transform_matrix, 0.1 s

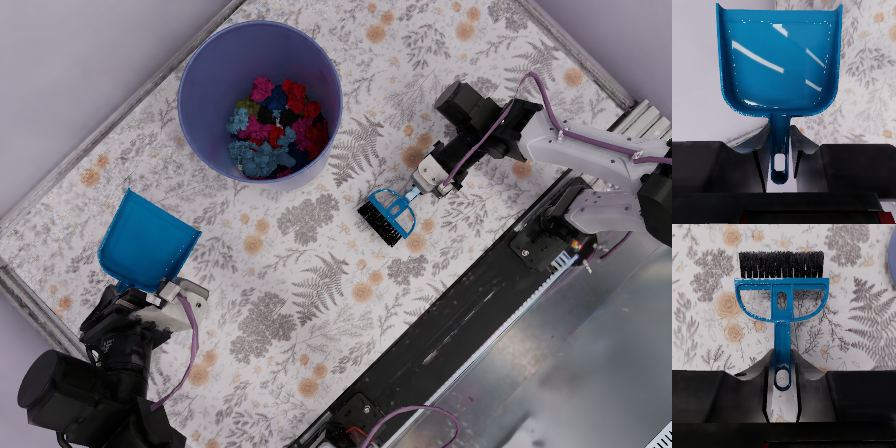R 238 -153 53, 4 81 -58, 100 -4 1, 18. L 428 296 312, 64 -39 -66, -75 -12 -65, 21. Camera 271 37 970, 3 -3 -100, -70 -72 0
right matrix: 0.014 0.999 0.037 0.238 0.582 -0.038 0.812 -0.153 0.813 0.010 -0.582 0.053; gripper: 0.018
left matrix: -0.173 -0.747 0.642 0.428 -0.914 -0.120 -0.387 0.296 0.366 -0.654 -0.662 0.312; gripper: 0.021

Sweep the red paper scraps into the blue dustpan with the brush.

right matrix: 0.017 0.999 0.033 0.237 0.579 -0.037 0.815 -0.154 0.815 0.005 -0.579 0.051; gripper: 0.000
left matrix: -0.160 -0.780 0.605 0.422 -0.875 -0.171 -0.452 0.298 0.456 -0.602 -0.655 0.292; gripper: 0.000
